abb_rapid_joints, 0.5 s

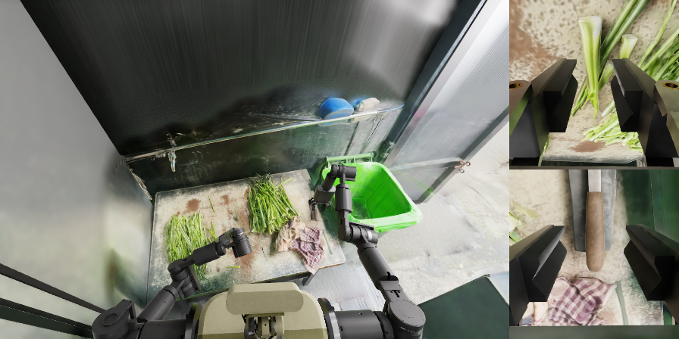R joints -27 88 106 -39 -14 100 -6, 597 -367 88, 0 0 -100, -9 -100 0, 44. L joints 35 106 -21 -72 -23 117 77, 451 181 52, 29 33 -90, -60 79 9, 26. Camera -60 30 1245, 64 -4 -77, -5 -100 1
T_ROB_R: MoveAbsJ [-27.1,88.0,105.7,-38.6,-13.6,100.3,-6.2], vmax, fine, tool0;
T_ROB_R: g_MoveTo 43.8;
T_ROB_L: MoveAbsJ [35.3,106.2,-20.8,-71.8,-22.8,117.1,76.5], vmax, fine, tool0;
T_ROB_L: g_MoveTo 25.8;

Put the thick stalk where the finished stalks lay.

T_ROB_R: g_MoveTo 45.4;
T_ROB_L: MoveAbsJ [37.5,106.1,-20.7,-68.8,-20.3,113.2,78.1], vmax, fine, tool0;
T_ROB_L: g_MoveTo 27.8;
